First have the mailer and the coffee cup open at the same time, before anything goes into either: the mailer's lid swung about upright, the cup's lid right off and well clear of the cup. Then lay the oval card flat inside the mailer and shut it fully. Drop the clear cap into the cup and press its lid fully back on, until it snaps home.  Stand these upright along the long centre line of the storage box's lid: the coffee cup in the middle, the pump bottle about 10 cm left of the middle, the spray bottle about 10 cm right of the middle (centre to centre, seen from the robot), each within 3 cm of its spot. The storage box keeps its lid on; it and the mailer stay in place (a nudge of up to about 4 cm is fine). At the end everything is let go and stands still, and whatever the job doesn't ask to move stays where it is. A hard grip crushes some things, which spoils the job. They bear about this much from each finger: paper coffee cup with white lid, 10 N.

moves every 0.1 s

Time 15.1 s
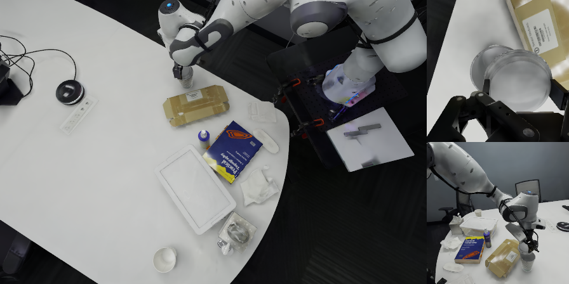C574 R466737402500600496485496401077e563608375

R509489491504503500490
R509489491504504500490
R508491493503504500490
R508492494502503501490
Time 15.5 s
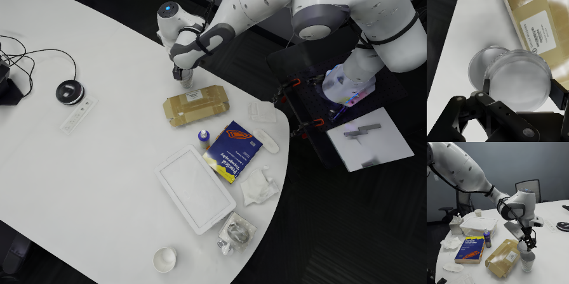C574 R467736401501600499485499401077e563608373

R508493496501503501490
R508493497501503501490
R508493497501503501490
R507493497501503501490
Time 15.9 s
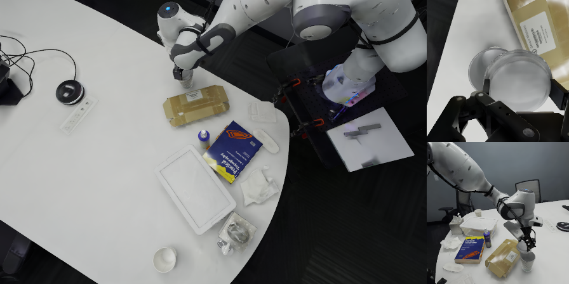C574 R467736401501600500484500401077e564607372

R506494496
R505497497
R504500499
R502502501
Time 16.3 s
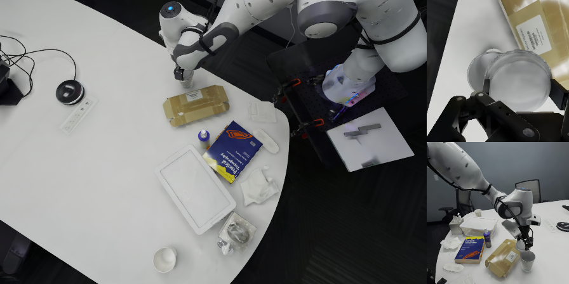C574 R469734399500600500482500402077e565604372

R500502502
R498501502
R498501501
R497501500
R497501500
R498501500
R497501500
R497501500
R497501500
R498492491500498500490
